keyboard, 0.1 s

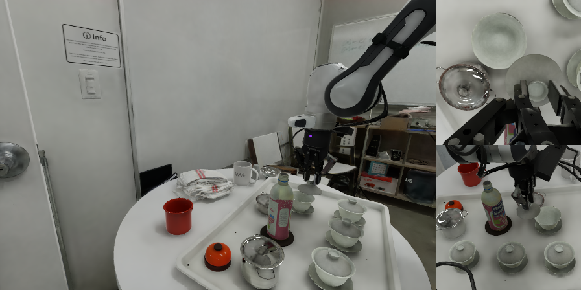R 304 275 624, 0 100 0, 57 0 -82, 25. Camera 435, 0 26 97, 100 -2 0

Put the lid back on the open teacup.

> d2 f5 w8 x25
